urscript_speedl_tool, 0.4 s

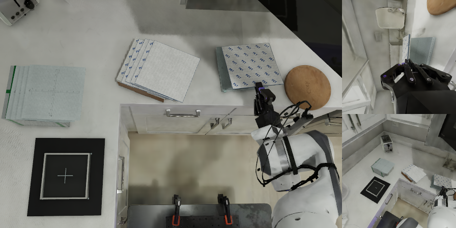R 353 863 308, -8 21 97, 2 98 -21, 5. Camera 990, 6 97 23, 100 -6 0

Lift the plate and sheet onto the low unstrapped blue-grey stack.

speedl(in_tool([-0.006, 0.084, 0.064, -0.08, 0.08, 0.02]), a=5)
rq_move(254)
